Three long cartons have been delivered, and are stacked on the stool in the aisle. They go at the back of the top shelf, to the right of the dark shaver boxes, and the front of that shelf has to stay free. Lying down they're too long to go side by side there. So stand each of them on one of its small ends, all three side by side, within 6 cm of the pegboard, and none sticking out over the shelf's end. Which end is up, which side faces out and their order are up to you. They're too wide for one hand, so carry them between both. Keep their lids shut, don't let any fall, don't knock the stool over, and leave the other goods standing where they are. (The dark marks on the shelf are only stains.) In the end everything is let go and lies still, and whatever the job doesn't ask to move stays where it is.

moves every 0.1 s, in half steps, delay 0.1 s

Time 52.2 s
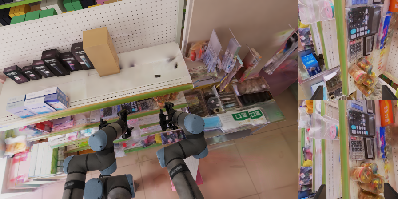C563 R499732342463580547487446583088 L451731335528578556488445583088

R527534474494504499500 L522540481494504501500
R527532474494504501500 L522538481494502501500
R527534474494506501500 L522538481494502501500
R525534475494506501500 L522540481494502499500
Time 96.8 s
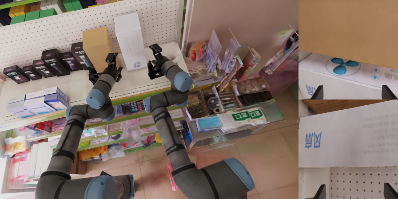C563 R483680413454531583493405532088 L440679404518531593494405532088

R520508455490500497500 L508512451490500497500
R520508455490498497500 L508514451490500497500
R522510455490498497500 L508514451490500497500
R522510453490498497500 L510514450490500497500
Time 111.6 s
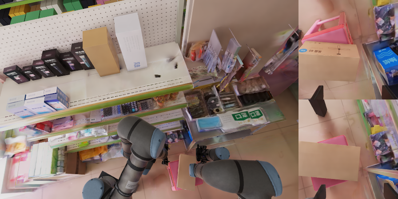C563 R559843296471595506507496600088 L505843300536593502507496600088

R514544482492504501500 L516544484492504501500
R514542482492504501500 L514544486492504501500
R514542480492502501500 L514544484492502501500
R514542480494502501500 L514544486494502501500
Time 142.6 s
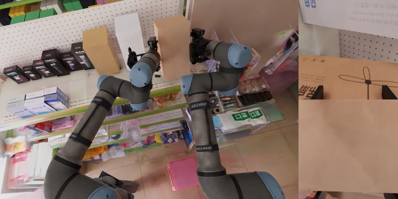C563 R530662408458552574490416553088 L493662401520551584491416553088

R466510537517496504500 L495508537516502502500
R466512537517496504500 L495510537518502502500
R466514537517496504500 L495512539518502502500
R467514539517496504500 L495512539518502502500
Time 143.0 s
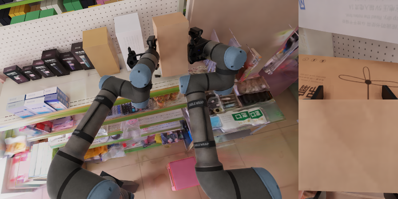C563 R529663413457546578491412547088 L492663407519545587492412548088

R467516539517496504500 L495514539520500501500
R465516539519496504500 L495514539520500501500
R465518539519496506500 L495516539520500501500
R465518539519496506500 L495516539519502504500
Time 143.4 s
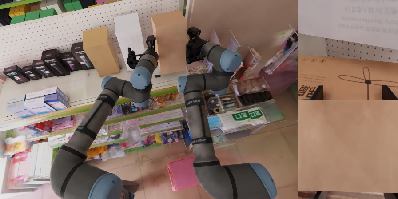C563 R527665418457539581492409540088 L490665412518539590493409541088

R465518539517496506500 L495516539519502504500
R464518537517496504500 L495518539519502504500
R464518537517494504500 L495518539518502502500
R464518537517494504500 L495518539518502502500
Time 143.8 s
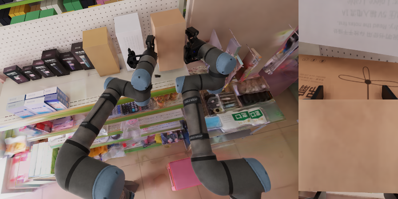C563 R526668423456533584494406533088 L489668417517532593494406534088

R464518537517494504500 L495518539516502502500
R464518537515496504500 L497518539516502502500
R464518537515496504500 L497518537514502502500
R466518535512496502500 L498516534512502502500
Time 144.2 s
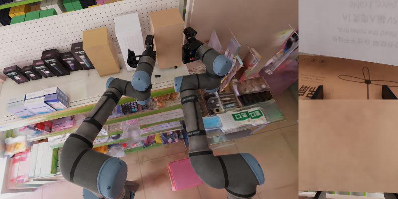C563 R524670429455526585495404527088 L487670422517526595495404527088

R469514528510496503500 L500512528510502501500
R471512524508496503500 L501510526508504501500
R471510522508496501500 L503510522508504501500
R470510520506496501500 L503510522506504499500
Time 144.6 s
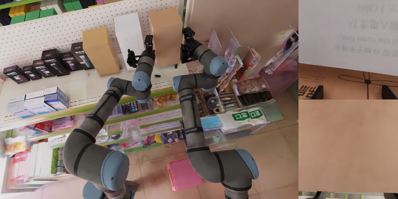C563 R523673433455522586496403523088 L486673426516522596496403523088

R472510518506496501500 L505510520506502499500
R472510516504496501500 L504510518
R473508513504496501500 L504508516504502499500
R473508511 L506506513
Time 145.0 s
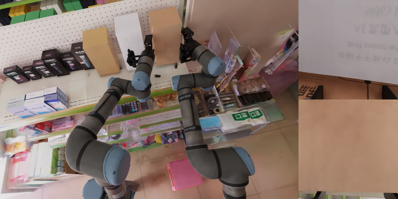C563 R522674435455520587496402521088 L485674429516520597496402521088

R473506511 L505506511504504499500
R475504507 L507504509
R474506505 L507504505
R476506501 L508504503
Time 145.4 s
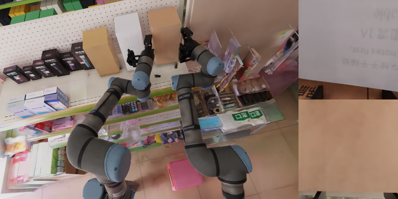C563 R522676437455519587496402520088 L485676431516519597496402520088

R476506499 L508506501
R478508499 L510508499
R478510499 L510508499
R478512499 L510510499
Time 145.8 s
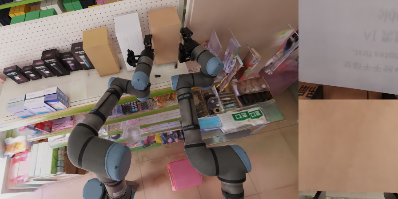C563 R522676438455519587496402519088 L484676431517518597496402519088

R478514499 L510512499
R478514499 L510514499
R478516499 L510514499
R478516499 L510514499
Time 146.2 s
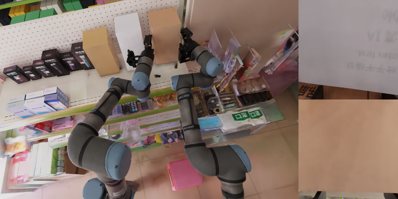C563 R522677438455518587496402519088 L484677431517518597496402519088

R478514499 L510514499
R478516499 L510514499
R476518499 L510516499
R476518499 L510518499
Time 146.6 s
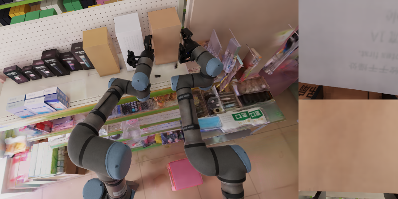C563 R522677438455518587497402518088 L484677431517518597496402518088

R476520499 L510518499
R476520499 L510516499
R476520499 L510514499
R476518499 L510514499
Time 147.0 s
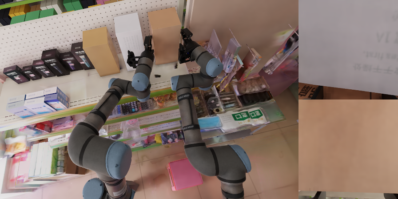C563 R522677438455518587497402518088 L484678431517518597496402518088

R476516499 L510512499
R476516499 L510512499
R476514499 L510510499
R476514499 L510510499
R476514499 L510510499
R478514499 L510510499
R478514499 L510510499
R478514499 L510510499
R478512499 L510510499
R478512499 L510510499
R478512499 L510510499
R478512499 L510510499
R478512499 L510510499
R484512500 L502508498
R490512501 L495508495
R498510502 L489508493
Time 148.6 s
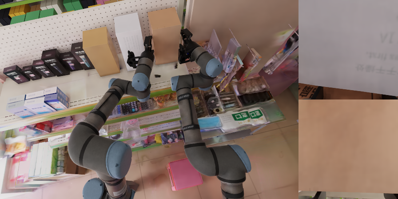C563 R522678438455518587497402518088 L484678432517518597496402519088

R504510503 L483506492
R511508493 L484500482
R516504480 L486496472
R520500469 L489492461
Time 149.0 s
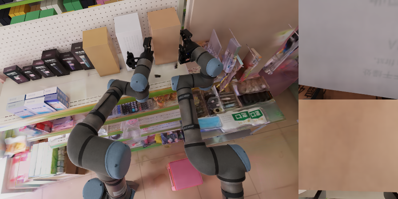C563 R521680438453519586496402519088 L483680431518519597496402520088

R519490459 L492492455
R520486455 L494490450
R520486453 L496490450
R520484453 L498488450
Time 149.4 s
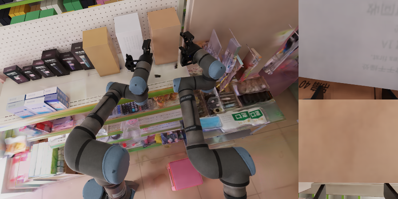C563 R524680434453519586496402520088 L482680426518519596496402520088

R520482453 L498486450
R520480453 L498482450
R520478453 L498480450
R518476453 L496480452
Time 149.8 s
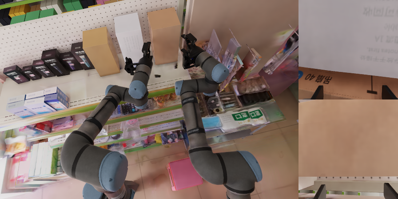C563 R526679429453519586496402520088 L482678420518519597497402520088

R519476455 L496480454
R514480466 L497486464
R514476468 L496480466
R514472468 L496476466
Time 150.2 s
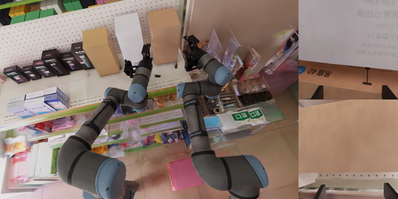C563 R528677424453519586496402520088 L482676415518519597496402520088

R514466468 L496470466
R516462466 L497466464
R516460464 L497464462
R516460464 L497464462
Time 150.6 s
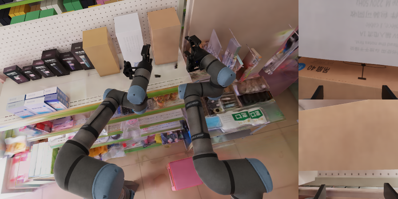C563 R529674421453519586496402520088 L482673411518519597496402520088

R514462466 L498466466
R512464470 L496468468
R509472479 L497476476
R506480485 L496484484
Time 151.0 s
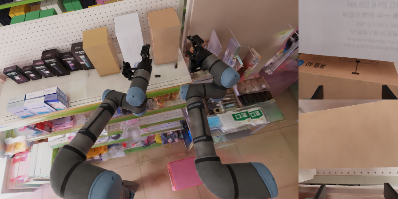C563 R531670417453519586496402520088 L482670407518519597496402520088

R505486489 L497490490
R503490494 L497494494
R503492496 L498496496
R501494496 L498496496
